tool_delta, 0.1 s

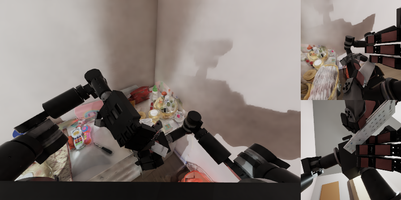R 4 484 201, -63 -77 10, -22 5 -97, 14, tips -26 91 161, -22 130 158, -38 118 106, -36 140 84. L -36 453 247, 5 88 -47, -96 17 22, 55, tips -26 -97 158, -15 -165 175, -32 -174 142, -31 -192 114. Base. Camera 862, 1 73 68, 100 -1 0

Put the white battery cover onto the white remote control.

R500500500500500500498t500500500i500500500m500499499r500500500 L500500500500500500499t501500499i500500500m500500500r500500500 B500500500
